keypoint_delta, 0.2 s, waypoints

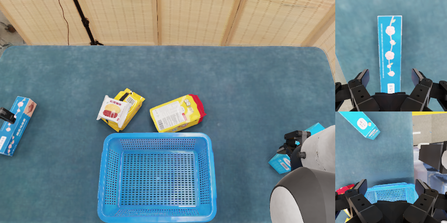R 257 541 76, 0 100 1, -11 1 -99, 85. L -553 752 283, 0 100 0, 98 0 -22, 74. Camera 860, 0 93 38, 100 0 0

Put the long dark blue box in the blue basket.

L500517500504499499495499501
